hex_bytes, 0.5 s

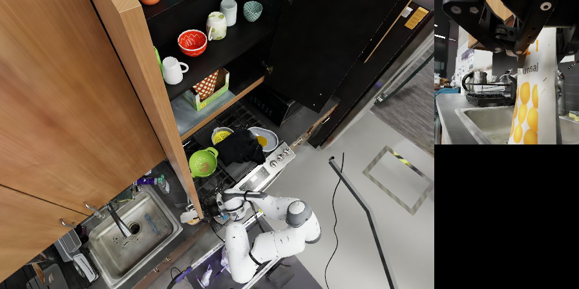R -137 1508 249, -94 29 -20, -22 -3 98, 32. Camera 1817, 0 90 44, 100 0 0

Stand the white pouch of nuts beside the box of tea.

8017FF800800800800FFD
